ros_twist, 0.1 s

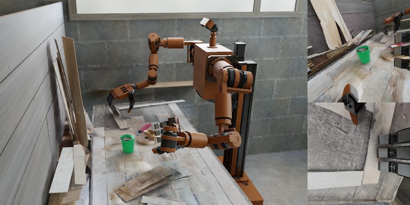R 560 -219 41, -32 -11 -94, -77 61 19, 63, tips -132 -47 136, -163 -118 130, -141 -148 129, -118 -174 116. L 410 438 110, 94 1 -35, 11 -95 29, 121, tips -132 37 143, -216 178 107, -191 209 105, -161 232 94. Camera 564 1836 851, -10 -93 -34, -99 11 0

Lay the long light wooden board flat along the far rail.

right_twist: {linear: {x: 0.000, y: 0.012, z: -0.077}, angular: {x: 0.00, y: 0.00, z: 0.00}}
right_gripper: {position: 0.062}
right_thumb: {thumb_x: 0.000, thumb_y: 0.000, thumb_z: 0.000}
right_index: {index_x: 0.000, index_y: 0.000, index_z: 0.000}
right_middle: {middle_x: 0.000, middle_y: 0.000, middle_z: 0.000}
right_ring: {ring_x: 0.000, ring_y: 0.000, ring_z: 0.000}
left_twist: {linear: {x: 0.000, y: 0.000, z: 0.000}, angular: {x: 0.00, y: 0.00, z: 0.00}}
left_gripper: {position: 0.121}
left_thumb: {thumb_x: 0.000, thumb_y: 0.000, thumb_z: 0.000}
left_index: {index_x: 0.000, index_y: 0.000, index_z: 0.000}
left_middle: {middle_x: 0.000, middle_y: 0.000, middle_z: 0.000}
left_ring: {ring_x: 0.000, ring_y: 0.000, ring_z: 0.000}
